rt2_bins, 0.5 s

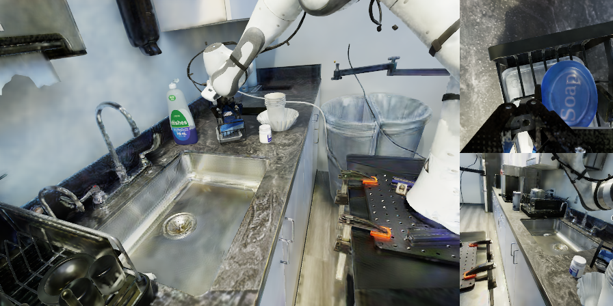R 678 -351 52, 7 -32 -94, -96 -27 2, 57. Camera 277 564 431, 37 -80 -48, -93 -35 -14

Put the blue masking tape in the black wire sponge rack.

0 128 128 128 128 128 128 207
